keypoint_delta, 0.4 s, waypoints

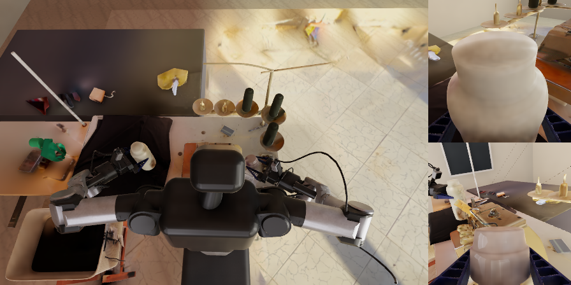R 161 1042 430, -84 3 54, 54 10 84, 63. L -393 1078 498, 72 22 66, 67 1 -74, 90. Camera 1278, -1 89 46, 100 2 0

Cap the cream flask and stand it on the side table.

R464474510517472516467464452 L524495522488498491562499445
